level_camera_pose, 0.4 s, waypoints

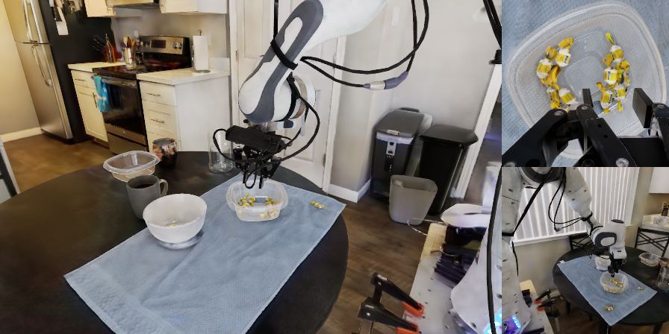R 3 402 780, -14 99 5, -92 -15 36, 43. Camera 502, 0 41 91, 100 1 0
R501600445486599505408485536043

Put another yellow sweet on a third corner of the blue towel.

R498616446487599505411486543042
